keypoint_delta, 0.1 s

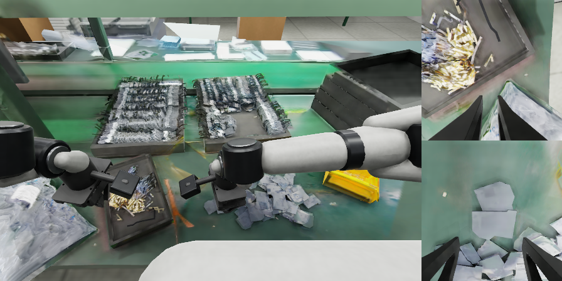R 38 501 271, 0 100 -1, -22 1 98, 62. L -246 431 229, 1 100 0, -17 0 -98, 15. Base. Camera 535, 0 72 70, 100 0 0

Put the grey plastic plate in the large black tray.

R494508498499499494499500503 L500500500499500496501500504 B500500500
